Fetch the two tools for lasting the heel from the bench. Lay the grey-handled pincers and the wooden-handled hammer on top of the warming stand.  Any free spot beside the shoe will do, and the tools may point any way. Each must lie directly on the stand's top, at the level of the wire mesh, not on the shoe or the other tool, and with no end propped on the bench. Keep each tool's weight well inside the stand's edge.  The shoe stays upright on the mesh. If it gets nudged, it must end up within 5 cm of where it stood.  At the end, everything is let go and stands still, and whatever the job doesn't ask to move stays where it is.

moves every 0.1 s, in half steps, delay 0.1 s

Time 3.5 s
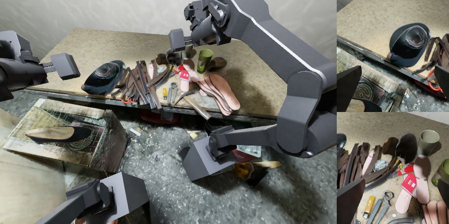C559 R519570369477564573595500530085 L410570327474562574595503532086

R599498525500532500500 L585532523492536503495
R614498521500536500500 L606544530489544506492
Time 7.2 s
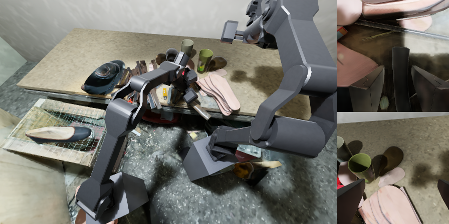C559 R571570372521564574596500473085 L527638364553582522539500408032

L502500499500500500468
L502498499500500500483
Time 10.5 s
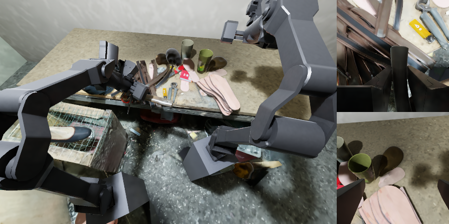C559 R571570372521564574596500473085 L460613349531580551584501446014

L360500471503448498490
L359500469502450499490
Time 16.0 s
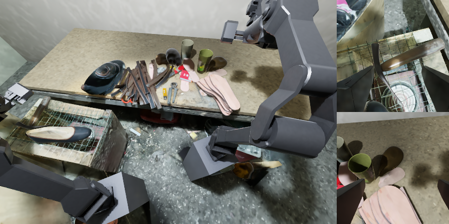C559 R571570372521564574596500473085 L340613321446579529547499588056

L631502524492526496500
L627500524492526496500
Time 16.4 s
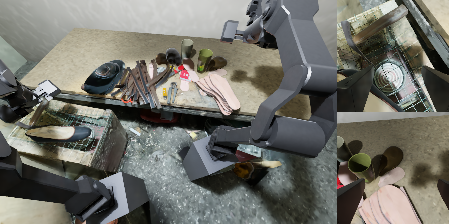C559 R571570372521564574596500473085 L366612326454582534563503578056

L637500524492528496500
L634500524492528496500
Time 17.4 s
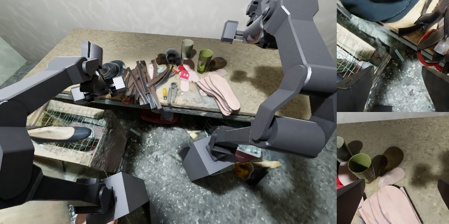C559 R571570372521564574596500473085 L433612338477589539592507538056

L635502526492528496500
L634500524492528496500
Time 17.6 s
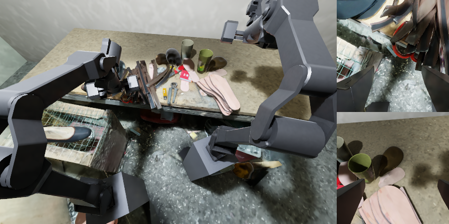C559 R571570372521564574596500473085 L446612341482591538596507529056

L634500524492528496500
L635502523492528496500
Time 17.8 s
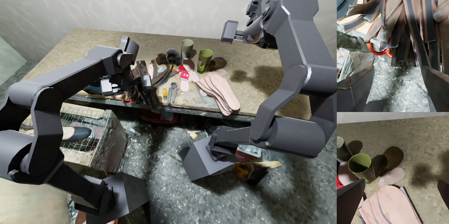C559 R571570372521564574596500473085 L459612343487592537598507519056

L637502524492528496500
L635502523490528497500
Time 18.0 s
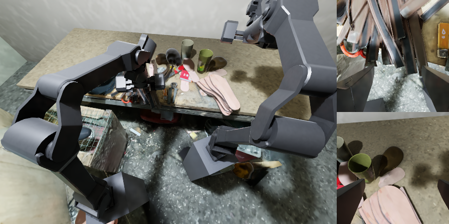C559 R571570372521564574596500473085 L473612346491593536599506509056

L624500521492526496500
L613500520492524496500
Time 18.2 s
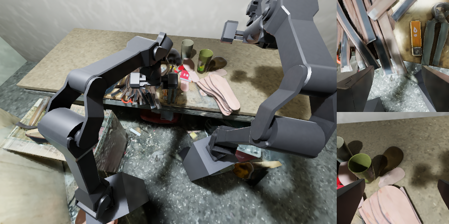C559 R571570372521564574596500473085 L486612348496594533600505499056

L585502516493518498500
L564502512496512498500
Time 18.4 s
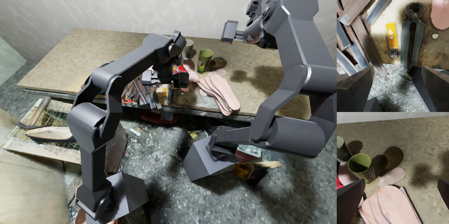C559 R571570372521564574596500473085 L497612350499595531600503492056

L533502507499506498500
L518500504
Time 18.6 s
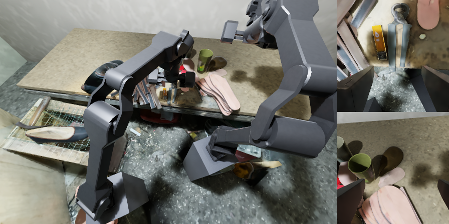C559 R571570372521564574596500473085 L502613351501595530599503488056

L506500501
hold
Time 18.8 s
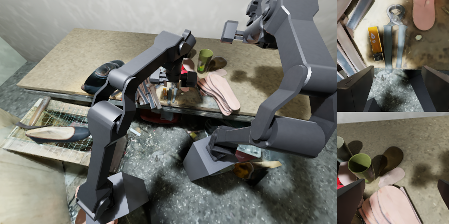C559 R571570372521564574596500473085 L503613352501595530599502487056

hold
hold
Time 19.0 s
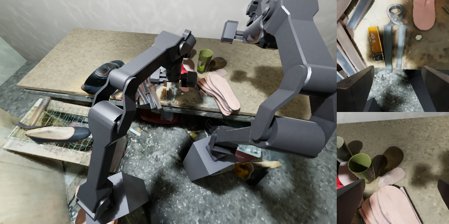C559 R571570372521564574596500473085 L503613351501596530599503487056

hold
L501512514503502500500
L502524526506502501500
L504540545510502500500
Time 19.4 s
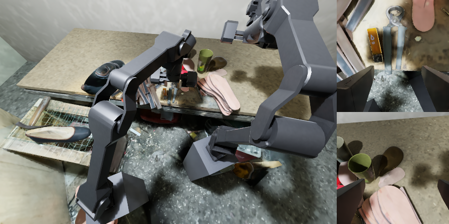C559 R571570372521564574596500473085 L504614353502595531599502487056

L504552558512500499500
L503558560513500498505
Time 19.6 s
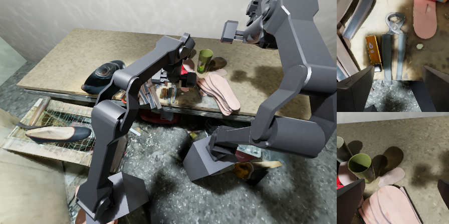C559 R571570372521564574596500473085 L504619358502594534599503486056

L504558558513502498505
L503552543510502500500
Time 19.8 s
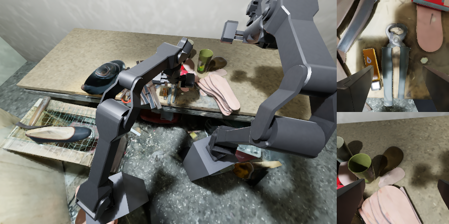C559 R571570372521564574596500473085 L504625363503592538599502486059

L503546530506502501500
L500544517
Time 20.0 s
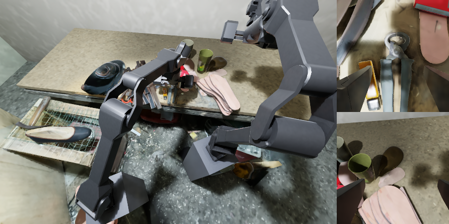C559 R571570372521564574596500473085 L504630367504591541599503485061

L502540506
L501534502
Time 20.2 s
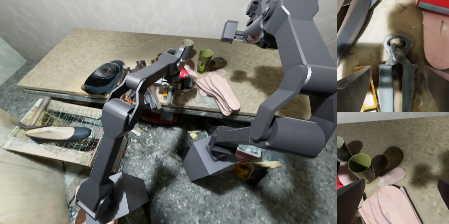C559 R571570372521564574596500473085 L505634369504591542599503485061

L500526500
L500516500
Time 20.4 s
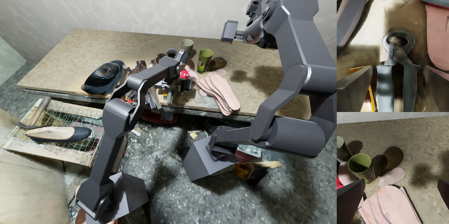C559 R571570372521564574596500473085 L505637369504591542599503485061

L500510500
L500502500500500500460
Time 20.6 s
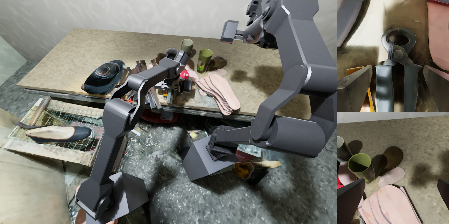C559 R571570372521564574596500473085 L505638369504591542599503485061

L500502500500500500460
L500500500500500500460
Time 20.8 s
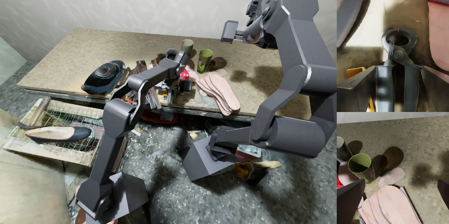C559 R571570372521564574596500473085 L505639369504591542599503485049

L500502500500500500460
L500502500500500500460
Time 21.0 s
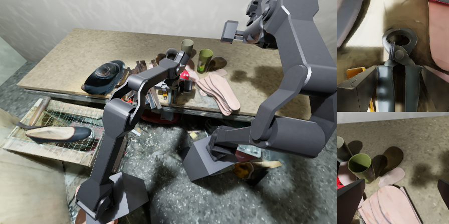C559 R571570372521564574596500473085 L505639369504591542599503485049

L500500500500500500460
L500484500
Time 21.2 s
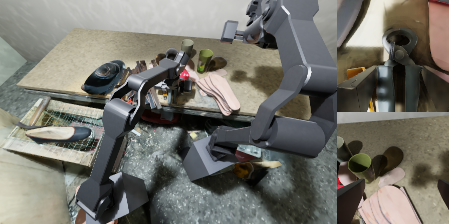C559 R571570372521564574596500473085 L505639369504591542599503485049

L500468500
L500446493
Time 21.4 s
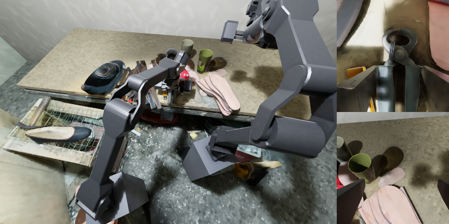C559 R571570372521564574596500473085 L504638369503591541599503485049

L499432488
L501440484
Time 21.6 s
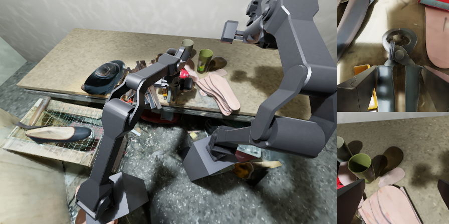C559 R571570372521564574596500473085 L504632368503591541599503485049

L500456487
L500478493
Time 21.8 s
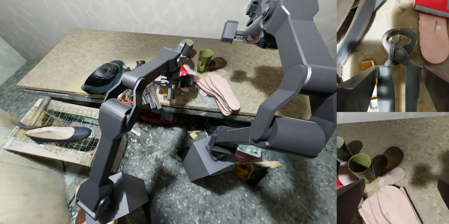C559 R571570372521564574596500473085 L504627367503591541599503485049

L502490499
L500494503
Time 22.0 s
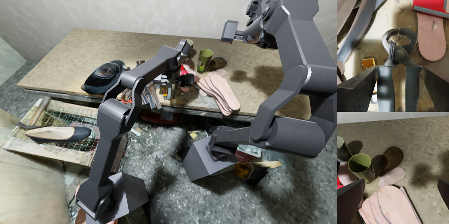C559 R571570372521564574596500473085 L504626366504591541599503485049

L501496502
L500496500
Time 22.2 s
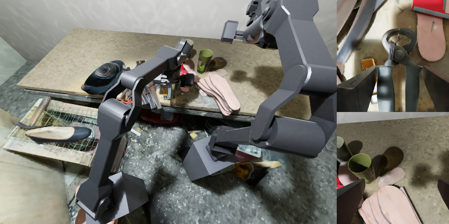C559 R571570372521564574596500473085 L504625366504591541599503485049

L500496500
L501496502
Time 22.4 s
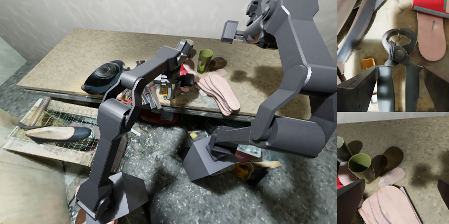C559 R571570372521564574596500473085 L504626366503591541599503485049

hold
hold
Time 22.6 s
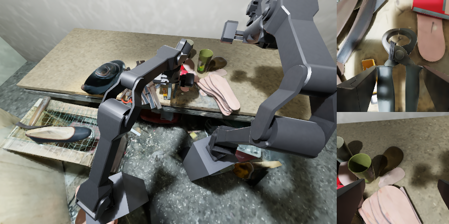C559 R571570372521564574596500473085 L504625366504591541599503485049

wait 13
L479496496
L458492494
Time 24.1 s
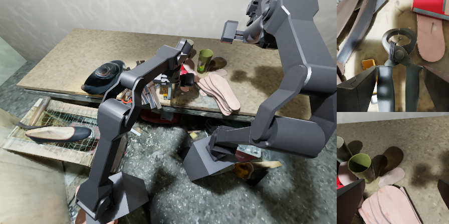C559 R571570372521564574596500473085 L504625366504591541599503485049

L423490488500496500490
L400484488
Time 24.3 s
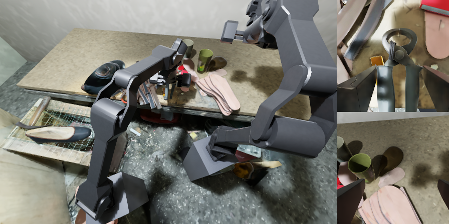C559 R571570372521564574596500473085 L499624365503591541599503486049

L380488481501492502490
L369490479501486502490
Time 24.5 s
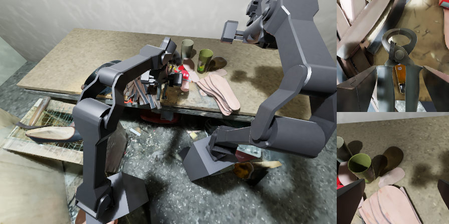C559 R571570372521564574596500473085 L488623363503591541599503487049

L367494478503482500490
L369498479503480500490
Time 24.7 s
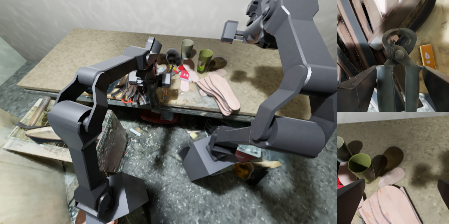C559 R571570372521564574596500473085 L474621361500591542600504493049

L367500480501480502490
L363498478501478502490
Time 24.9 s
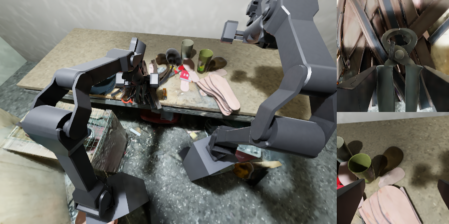C559 R571570372521564574596500473085 L461621359496590543600504500049

L367500478501480502490
L367500478502480503490
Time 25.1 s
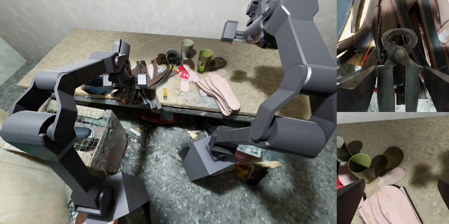C559 R571570372521564574596500473085 L448621357493590543600504508049

L366498479502480503490
L366500479501478502490
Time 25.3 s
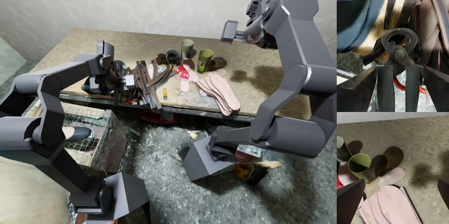C559 R571570372521564574596500473085 L434621355489590543599505515049

L366500479501478502490
L369500479501478502490
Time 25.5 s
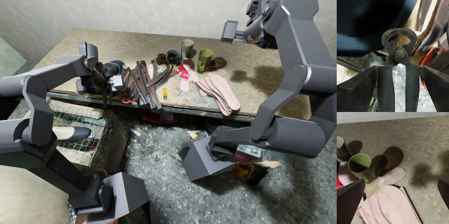C559 R571570372521564574596500473085 L421621353485590542597506523049

L367498480504480502490
L366498479502480503490
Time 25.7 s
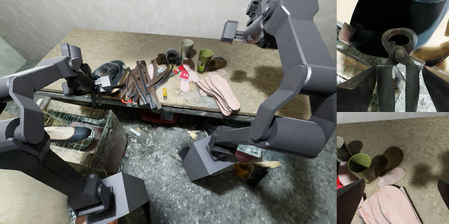C559 R571570372521564574596500473085 L408621351481589541595506530049

L366500479501478502490
L368498482501478502490
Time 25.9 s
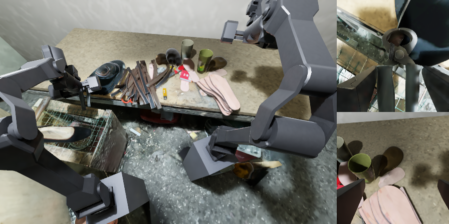C559 R571570372521564574596500473085 L394621348478589541593506537049

L369500479501480502490
L365500477502480503490
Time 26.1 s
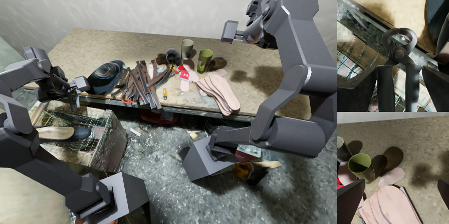C559 R571570372521564574596500473085 L381621347474588539589506544049

L380516481501482502490
L395530484501484502490
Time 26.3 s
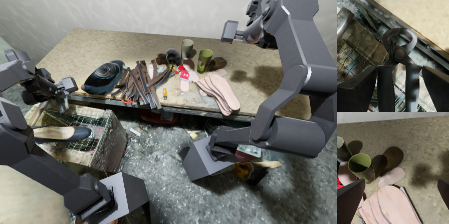C559 R571570372521564574596500473085 L368622344471588538586507550049

L433558491501490502490
L459578496
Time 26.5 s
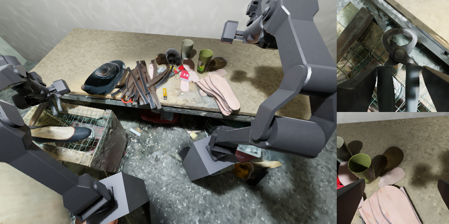C559 R571570372521564574596500473085 L358626342468588536583507555049

L483582498
L492574499
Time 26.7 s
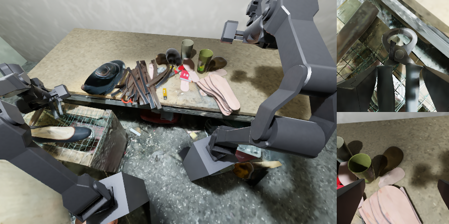C559 R571570372521564574596500473085 L356634342468588536583507556049

L494548499
L497534500
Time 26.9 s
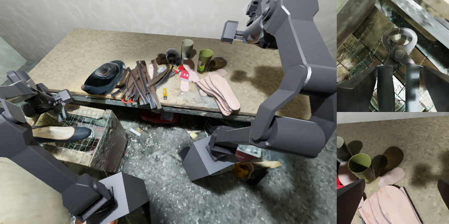C559 R571570372521564574596500473085 L355641342468588536583507556049

L498526501
L500522503
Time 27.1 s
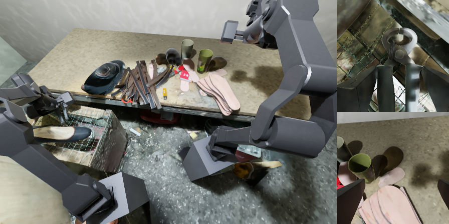C559 R571570372521564574596500473085 L355644342468588536583507556049

L500514500
hold
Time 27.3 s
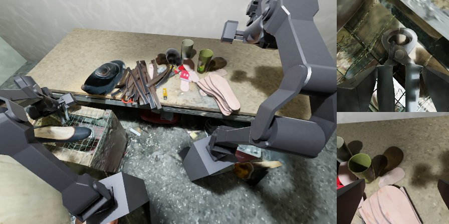C559 R571570372521564574596500473085 L355646342468588536583507556049

hold
hold
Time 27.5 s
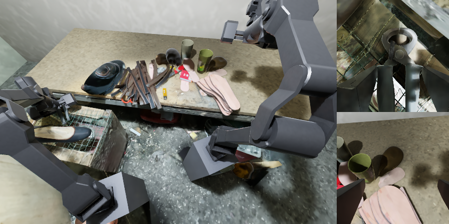C559 R571570372521564574596500473085 L355646342468588536583507556049

L500500500502498499515
L502500499500498500515
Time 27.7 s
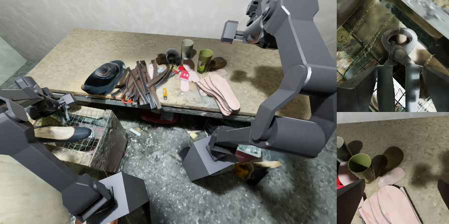C559 R571570372521564574596500473085 L355646342468588536583507556049

L503500500500500500514
hold
